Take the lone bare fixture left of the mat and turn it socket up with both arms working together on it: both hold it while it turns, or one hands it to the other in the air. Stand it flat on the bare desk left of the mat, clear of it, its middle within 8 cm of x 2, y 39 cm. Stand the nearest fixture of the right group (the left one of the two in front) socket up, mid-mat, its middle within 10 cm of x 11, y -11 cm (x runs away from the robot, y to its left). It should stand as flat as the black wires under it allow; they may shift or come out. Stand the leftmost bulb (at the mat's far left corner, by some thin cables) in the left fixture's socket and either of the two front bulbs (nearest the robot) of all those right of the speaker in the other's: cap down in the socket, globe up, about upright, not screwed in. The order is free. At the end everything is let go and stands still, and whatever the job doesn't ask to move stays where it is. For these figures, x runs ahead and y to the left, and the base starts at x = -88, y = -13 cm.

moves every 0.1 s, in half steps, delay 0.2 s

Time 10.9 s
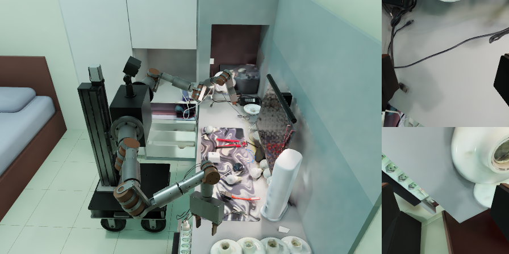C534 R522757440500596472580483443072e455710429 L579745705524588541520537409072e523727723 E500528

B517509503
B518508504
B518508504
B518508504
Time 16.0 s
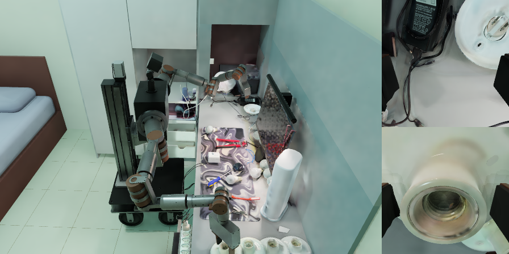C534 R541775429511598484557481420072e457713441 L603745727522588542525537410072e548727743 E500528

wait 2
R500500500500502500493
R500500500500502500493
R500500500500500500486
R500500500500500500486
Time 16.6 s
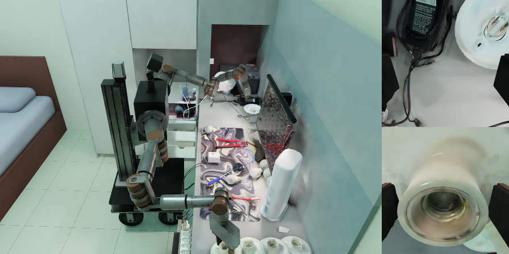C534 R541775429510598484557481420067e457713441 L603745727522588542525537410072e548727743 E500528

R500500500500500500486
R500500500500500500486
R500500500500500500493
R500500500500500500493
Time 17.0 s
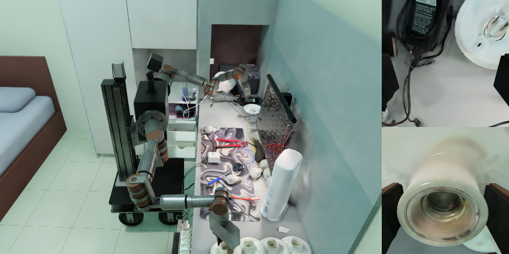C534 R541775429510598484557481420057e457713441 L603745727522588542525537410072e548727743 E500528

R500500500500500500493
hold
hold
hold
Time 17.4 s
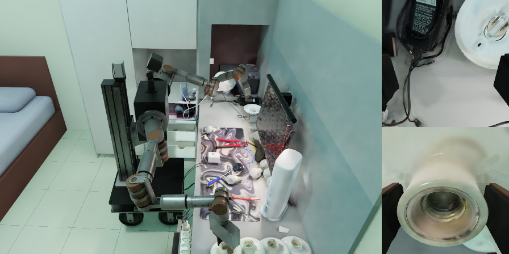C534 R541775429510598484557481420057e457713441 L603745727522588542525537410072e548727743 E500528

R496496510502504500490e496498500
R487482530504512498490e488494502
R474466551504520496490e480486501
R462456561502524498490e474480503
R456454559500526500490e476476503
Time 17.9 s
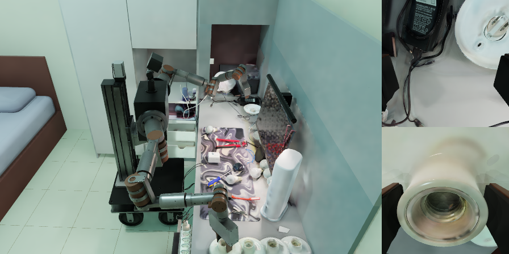C534 R539771435511598486549482415057e455712442 L603745727522588542525537410072e548727743 E500528

R458462547498522500490e478476503
R471476529496512500490e484484503
R488492510e494494502
hold
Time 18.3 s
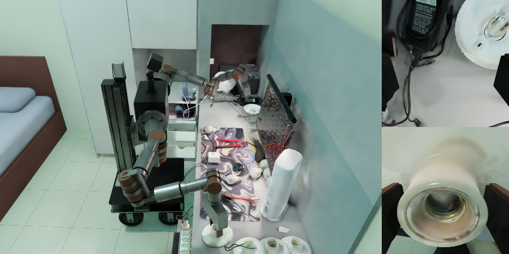C534 R530764445508598483535481408057e451708442 L603745727522588542525537410072e548727743 E500528

hold
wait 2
R504498508e508500498
R517496531502500502490e530502497
R530494559504500504490e558502496
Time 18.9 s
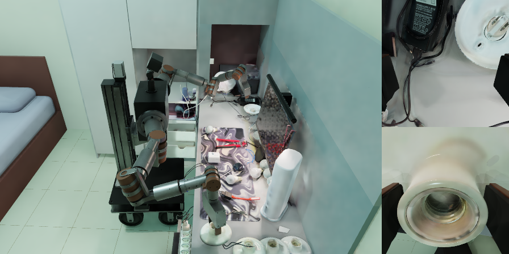C534 R530763446508598483535481408057e453708442 L603745727522588542525537410072e548727743 E500528

R539490585504500506490e584504497
R543486603504498508490e606504501
R542482619502496508490e622504510
R536478627498496508490e633504520
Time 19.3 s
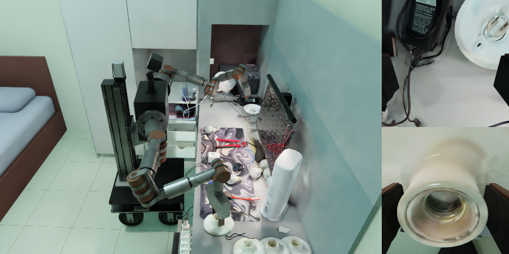C534 R537761462503599485534485407057e468708443 L604745727522588542524537410072e548727743 E500528

R528474629494496508490e641504533
R520468625490496506490e641500545
R510470616488494504490e636502556
R503472604488494502490e624502564
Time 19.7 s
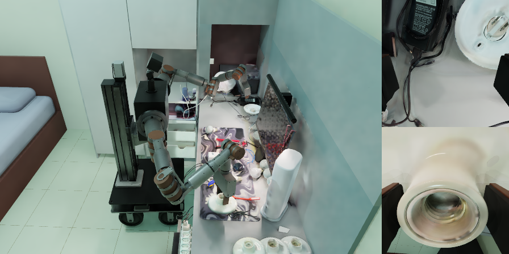C534 R542755488497598481536483408057e494709449 L603745727522588542525537410072e548727743 E500528

R499472590486494500490e610498568
R496474574486494498490e594496567
R496476560488496496490e574498560
R497482542492498496490e552498548
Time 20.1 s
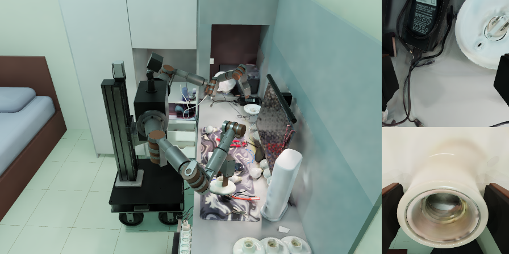C534 R541750507498596471538474411057e517709461 L603745727522588542525537410072e547727743 E500528

R499490524496496498490e529498529
R500496510e512500512
hold
hold
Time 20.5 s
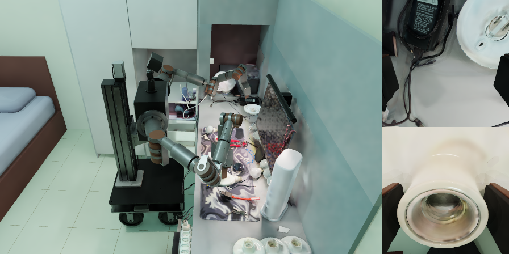C534 R541747513500594467539470413057e526708468 L603745728522588542525537410072e547727743 E500528

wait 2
R510500506500502498490e508502508
R533502529502504492490e525508527
R560504560504506488490e548516552
R581506589508508486490e565526578
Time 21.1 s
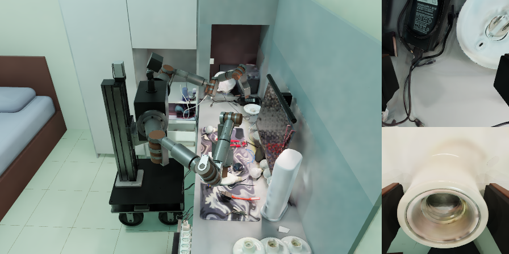C534 R544747515502594467537469412057e530710472 L603745728522588542525537410072e547727743 E500528

R592512615513512484490e575540602
R594518639516516487490e576552622
R585528657518518491490e570562640
R571538666520520497490e555570652
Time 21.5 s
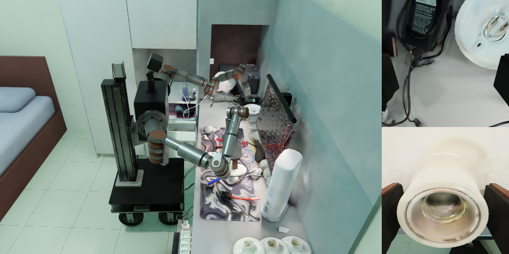C534 R563749537511596475524473407057e542717491 L603745727522588542524537410072e547727743 E500528

R551548670520522503490e539576657
R527554663518524507490e521576657
R507558650514524510490e503572648
R492556630510520514490e490562632
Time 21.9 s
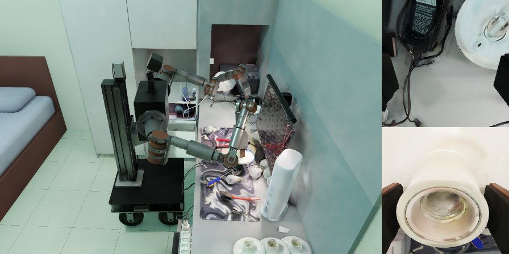C534 R575758572508599487507486401057e550730521 L603745727522588542525537410072e547727743 E500528

R480550607507516516490e482550609
R477540579506512512490e481538581
R484524546502506508490e488522548
R493510518e495506520
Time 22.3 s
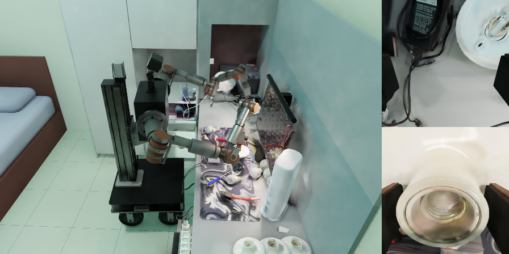C534 R573768594498600492495492400058e549741543 L603745728522588542525537410072e547727743 E500528

R498502504
hold
hold
hold
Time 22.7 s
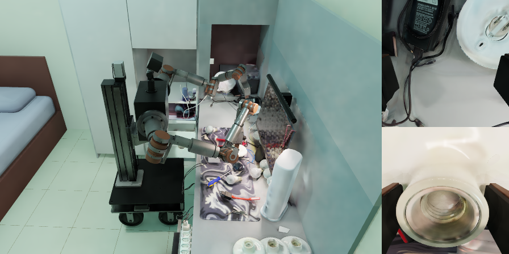C534 R572769597496600492494492401058e548744547 L603745728522588542525537410072e547727743 E500528

R502514498e498506494
R506542494e497520480
R506548490e495522478
R502526492e498512488
R500506498
hold
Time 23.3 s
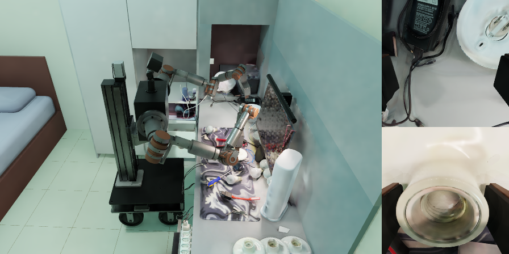C534 R573776596495600492494491401058e548746545 L603745728522588542525537410072e547727743 E500528

hold
hold
R500500500500500502515
R500500500500500502515
R500500500500500500506
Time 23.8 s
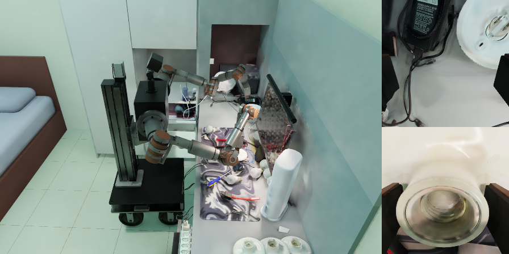C534 R573776596495600492494491401066e548747545 L603745728522588542525537410072e547727743 E500528

hold
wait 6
R506480498508490494500e505492482
R512440492521474483500e514476450
R512432488521472481500e514470444
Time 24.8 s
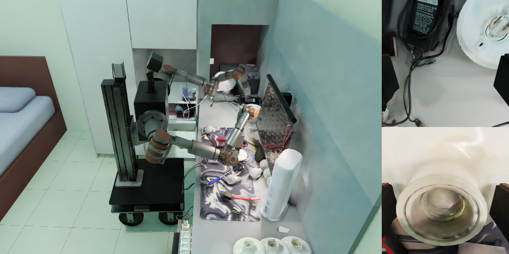C534 R573775596496600494498494400072e548745543 L603745728522588542525537410072e547727743 E500528

R506466490508486490500e507484470
R502492496
hold
hold
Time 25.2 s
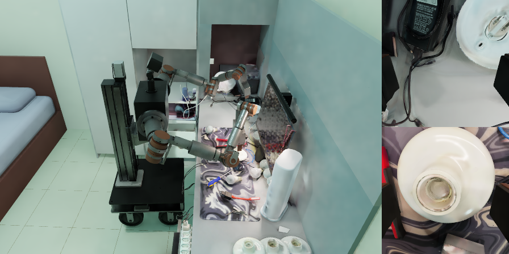C534 R575766594505600503510503400072e550742535 L603745728522588542525537410072e547727743 E500528

hold
R502500486e500500486
R506498450e502494450
R505492404498502502500e501484406
R499488364496502504500e495474370
R488484339496502506500e482466347
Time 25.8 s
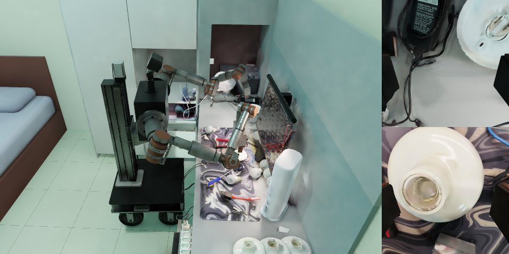C534 R575765585504600503510503401072e549740525 L603745728521588542525537410072e547727743 E500528

R472480331496502508500e466460341
R458478338494502510500e453458350
R451480358494502510500e447460372
R454484392496502508500e452466400
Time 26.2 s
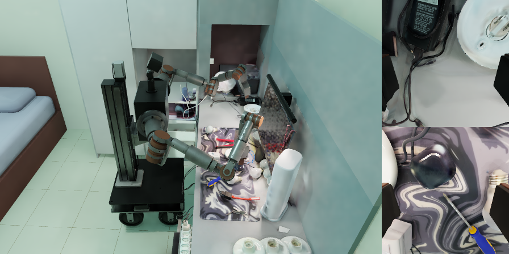C534 R569761552498600500510500400072e544733497 L603745728522588542525537410072e547727743 E500528

R470490435e466478439
R489494474e487492478
R498498494
hold
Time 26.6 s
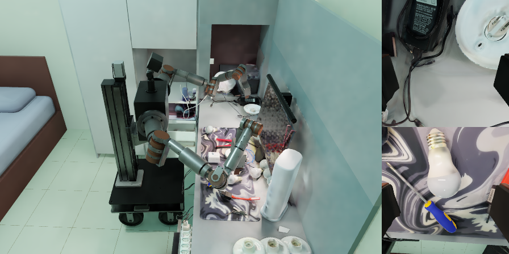C534 R562759535494600497509498400072e537728481 L603745727522588542524537410072e547727743 E500528

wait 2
R498546502500504500500e488520490
R486626506500510500500e467554469
R476642501498508502500e459560465
R480574495e477532481
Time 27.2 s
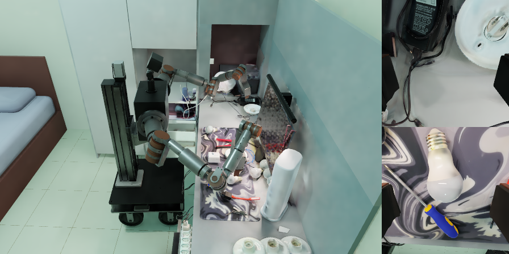C534 R562770537495600499505499400072e534731479 L603745727522588542525537410072e548727743 E500528

R492518496
hold
hold
hold
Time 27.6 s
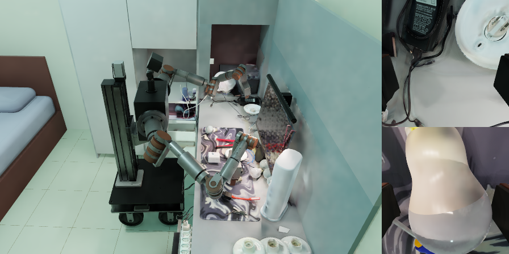C534 R559780537494600498505498400072e531737476 L603745727522588542525537410072e547727743 E500528

R500500500500502500495
R500500500500500500495
R500500500500500500490
R500500500500500500490
R500500500500500500490
R500500500500500500490
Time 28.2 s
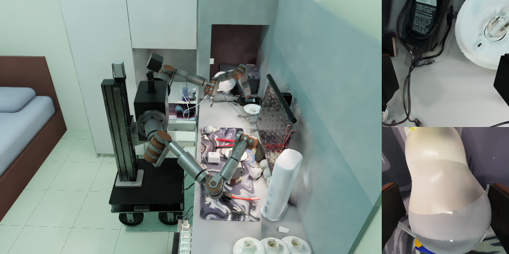C534 R559780537494600498504498400060e531737476 L603745727522588542525537410072e547727743 E500528

R500500500500500500490
R500500500500500500490
R500500500500500500495
R500500500500500500495
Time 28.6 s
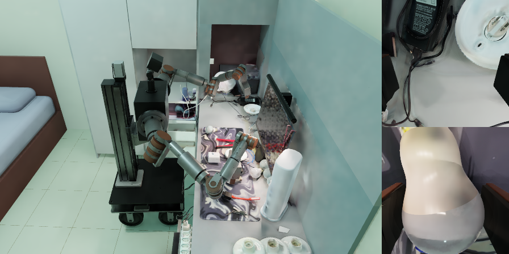C534 R559780537494600498504498400052e531737476 L603745727522588542525537410072e547727743 E500528

R500500500500500500495
R500500500500500500505
hold
hold
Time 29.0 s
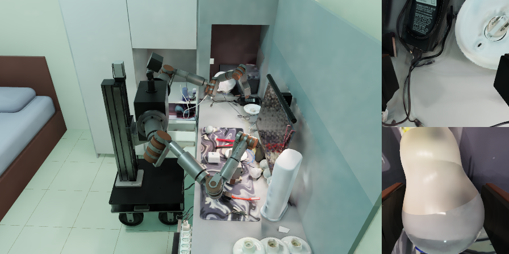C534 R559780537494600498504498400052e531737476 L603745727522588542525537410072e547727743 E500528

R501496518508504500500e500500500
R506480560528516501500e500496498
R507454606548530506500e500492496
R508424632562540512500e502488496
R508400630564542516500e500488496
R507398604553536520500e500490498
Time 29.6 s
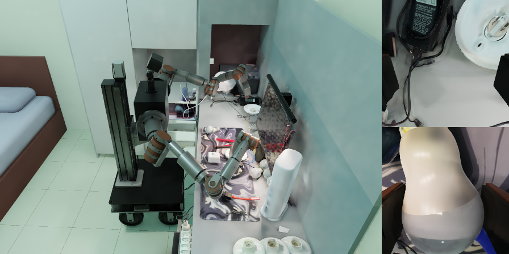C534 R560771557492595531483530406052e531736475 L603745727522588542525537410072e547727743 E500528

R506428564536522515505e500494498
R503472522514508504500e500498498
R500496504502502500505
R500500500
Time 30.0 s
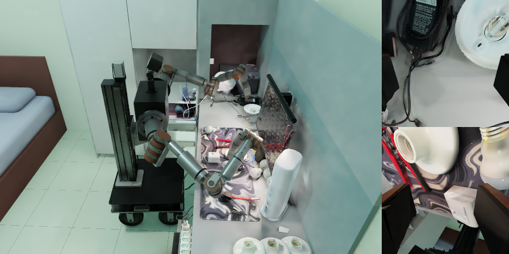C534 R561755572491582557464551422045e531734475 L603745727522588542525537410072e547727743 E500528

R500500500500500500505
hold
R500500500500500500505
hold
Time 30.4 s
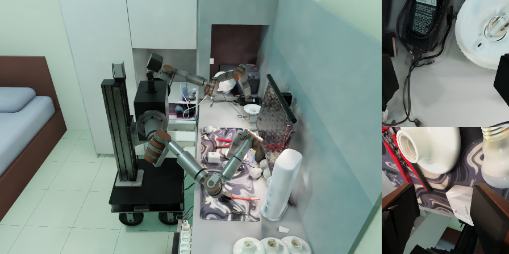C534 R561756572491582557463551422040e531734475 L603745727522588542525537410072e547727743 E500528

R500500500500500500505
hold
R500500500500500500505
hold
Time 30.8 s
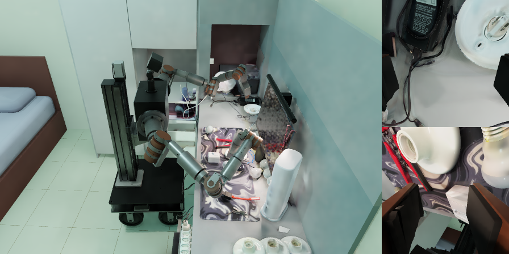C534 R561756572491582557463551422034e531734475 L603745727522588542525537410072e547727743 E500528

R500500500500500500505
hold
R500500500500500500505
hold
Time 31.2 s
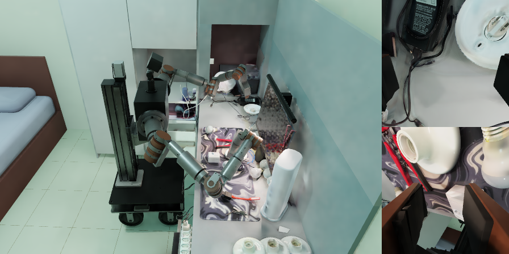C534 R561756572491582557463551422028e531734475 L603745727522588542525537410072e547727743 E500528

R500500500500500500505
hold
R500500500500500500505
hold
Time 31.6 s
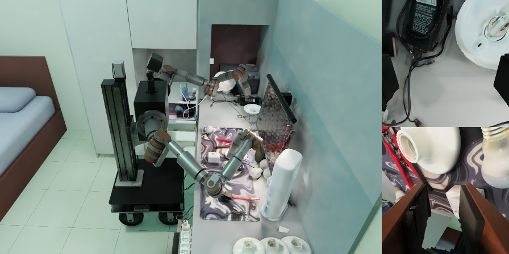C534 R561756572491582557463551422022e531734475 L603745727522588542525537410072e547727743 E500528

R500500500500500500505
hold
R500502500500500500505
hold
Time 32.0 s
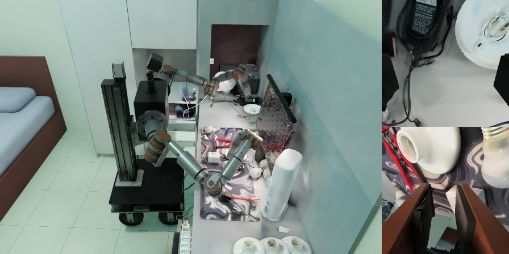C534 R561755572491582557463551422016e531734475 L603745727522588542525537410072e547727743 E500528

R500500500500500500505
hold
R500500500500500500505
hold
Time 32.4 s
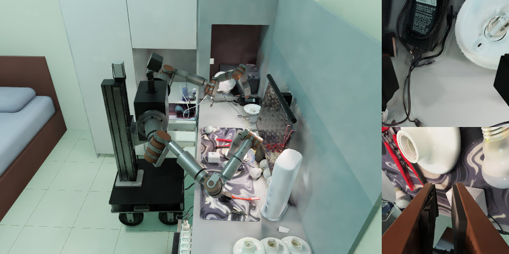C534 R561755572491582557463551422010e531734475 L603745727522588542525537410072e547727743 E500528

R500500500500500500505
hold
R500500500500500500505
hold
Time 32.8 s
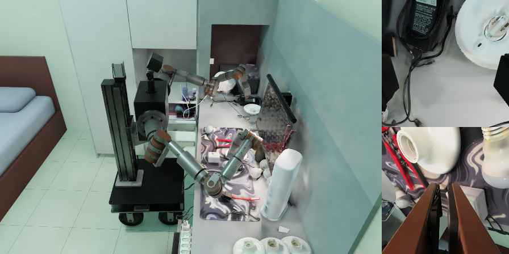C534 R561755572491582557463551422004e531734475 L603745727522588542525537410072e547727743 E500528

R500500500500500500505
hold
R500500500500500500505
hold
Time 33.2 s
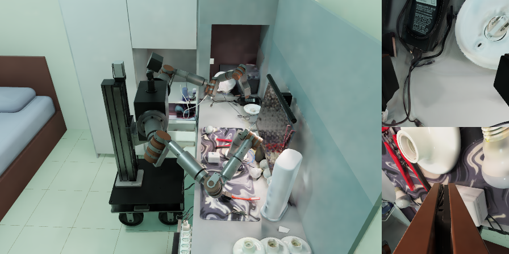C534 R561755572491582557463551422000e531734475 L603745727522588542525537410072e547727743 E500528

R500500500500500500540
R500502500500500500540
R500502500500500500540
R500500500500500500532
R500500500500500500520
